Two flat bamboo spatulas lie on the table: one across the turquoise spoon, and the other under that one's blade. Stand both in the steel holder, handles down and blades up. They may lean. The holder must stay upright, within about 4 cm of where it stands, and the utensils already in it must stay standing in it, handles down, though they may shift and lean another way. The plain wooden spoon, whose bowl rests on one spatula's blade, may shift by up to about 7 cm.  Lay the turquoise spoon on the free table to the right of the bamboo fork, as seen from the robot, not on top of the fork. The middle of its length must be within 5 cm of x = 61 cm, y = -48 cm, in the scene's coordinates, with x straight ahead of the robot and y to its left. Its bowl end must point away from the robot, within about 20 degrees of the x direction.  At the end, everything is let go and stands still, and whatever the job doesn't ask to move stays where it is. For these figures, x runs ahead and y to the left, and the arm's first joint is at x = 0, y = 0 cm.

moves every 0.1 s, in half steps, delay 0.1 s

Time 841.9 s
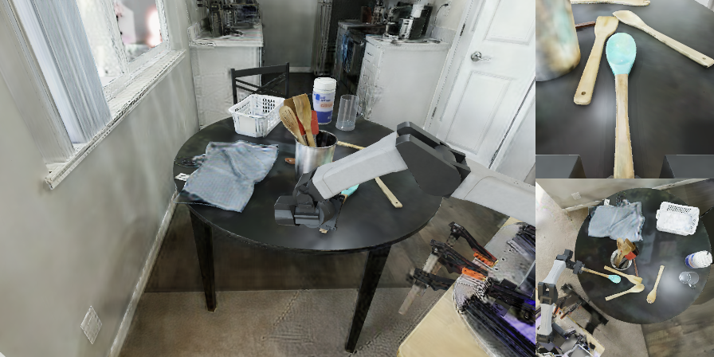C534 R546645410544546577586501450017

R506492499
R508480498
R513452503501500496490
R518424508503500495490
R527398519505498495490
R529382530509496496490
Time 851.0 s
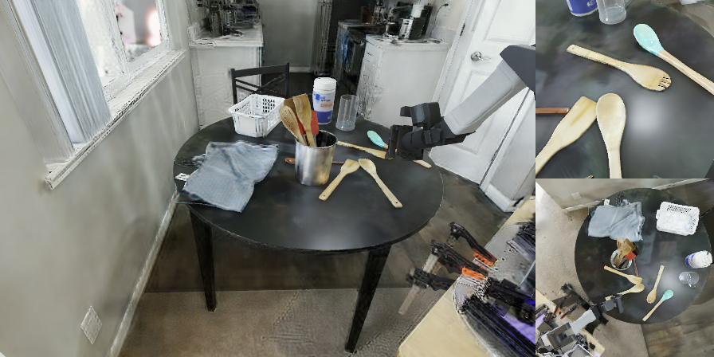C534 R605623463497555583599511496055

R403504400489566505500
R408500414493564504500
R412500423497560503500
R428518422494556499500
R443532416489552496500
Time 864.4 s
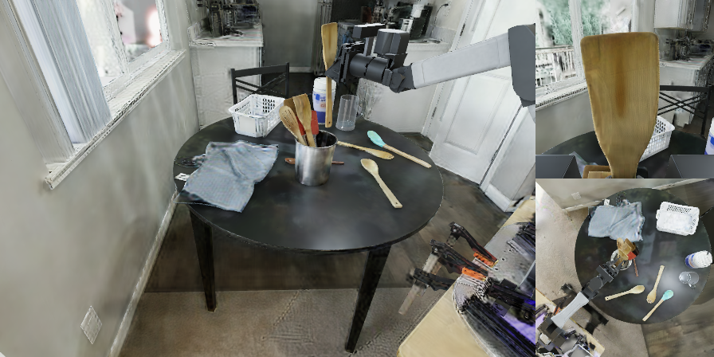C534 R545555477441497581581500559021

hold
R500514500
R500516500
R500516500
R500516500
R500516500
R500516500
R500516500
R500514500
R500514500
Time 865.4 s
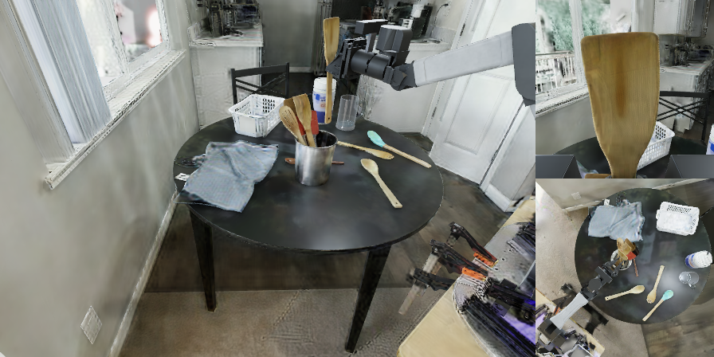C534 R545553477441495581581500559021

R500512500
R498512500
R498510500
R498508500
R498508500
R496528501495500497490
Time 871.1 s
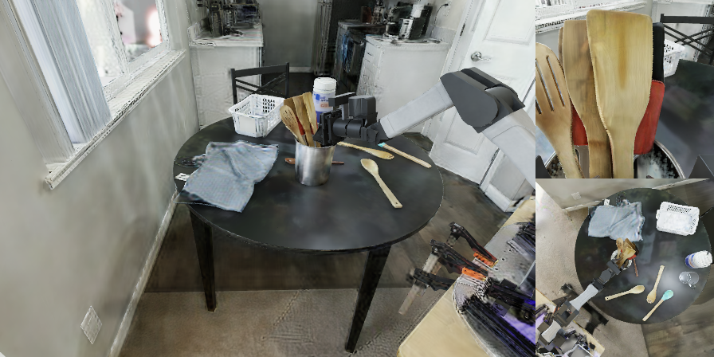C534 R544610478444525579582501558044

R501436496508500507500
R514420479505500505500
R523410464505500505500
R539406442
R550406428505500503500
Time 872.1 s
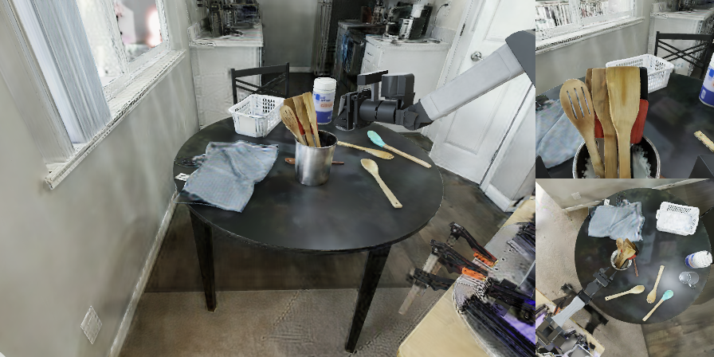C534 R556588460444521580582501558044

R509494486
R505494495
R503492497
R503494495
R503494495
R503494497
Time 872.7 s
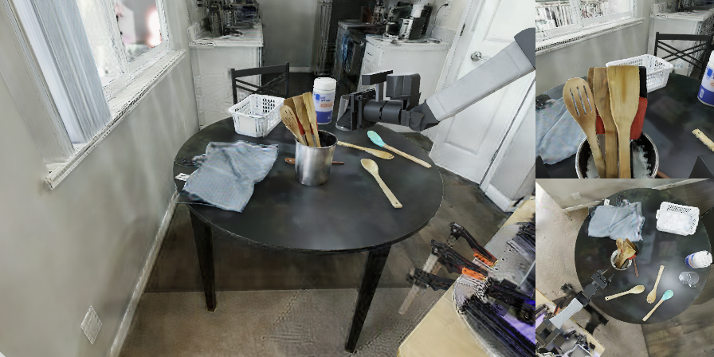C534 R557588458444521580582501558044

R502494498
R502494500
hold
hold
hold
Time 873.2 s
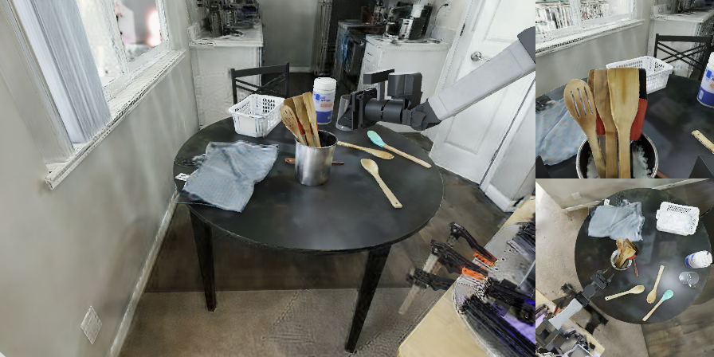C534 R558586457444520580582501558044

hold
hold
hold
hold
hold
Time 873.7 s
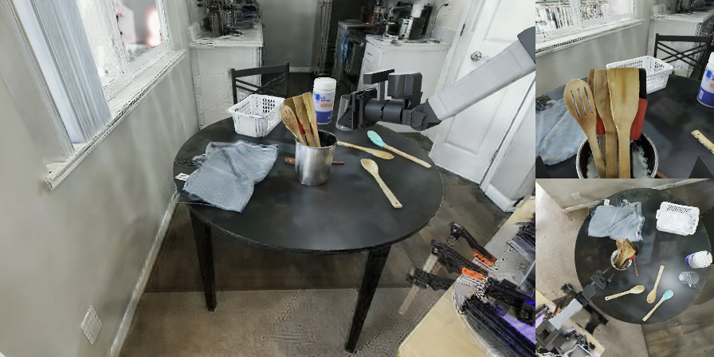C534 R558587457444520580582501558044

hold
hold
hold
hold
hold
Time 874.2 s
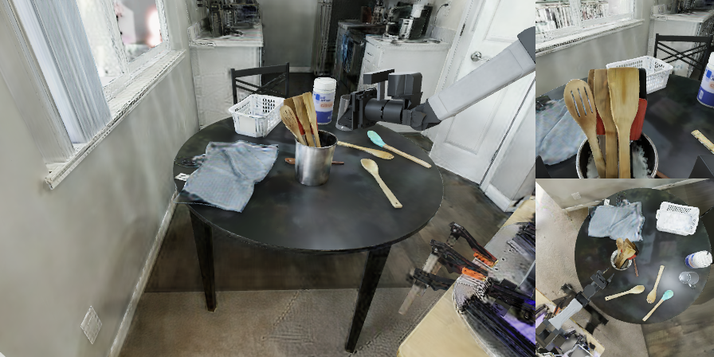C534 R558587457444520580582501558044

done
